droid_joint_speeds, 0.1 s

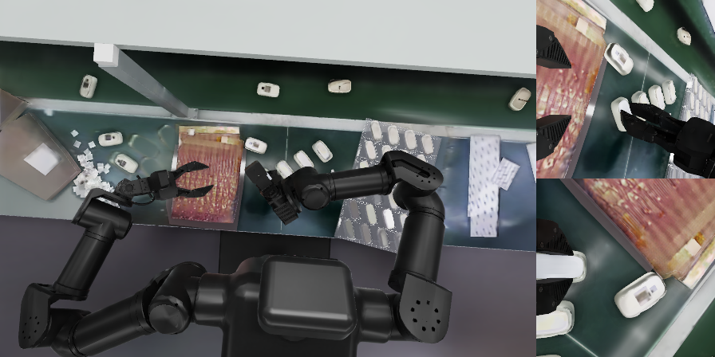R joints -65 -23 95 -122 -126 27 -77, 259 71 33, 24 21 -95, 66 -75 0, 28. L joints 73 59 48 -128 32 4 -52, 248 264 89, 24 -73 -65, -95 -31 0, 56. Camera 265 67 1007, -1 0 -100, 7 -100 0

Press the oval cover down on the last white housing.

[0.00, -0.02, 0.00, -0.01, 0.00, -0.05, 0.01, 0.63, 0.00, 0.00, 0.00, 0.00, 0.00, 0.00, 0.00, 0.47]
